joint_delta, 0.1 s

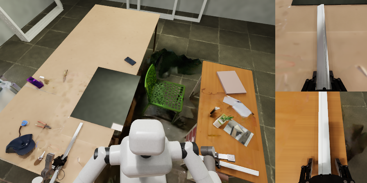R joints -68 24 37 -118 98 -14 -72, -29 -608 -10, -21 -61 -77, -95 32 0, 57. L joints 70 40 -50 -64 -42 -22 -68, 80 629 21, 72 -25 -64, -32 -95 1, 31. Camera -151 45 1288, 54 -3 -84, -6 -100 -1

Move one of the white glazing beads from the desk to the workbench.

R494507497500505492502499 L509511521505481486516469
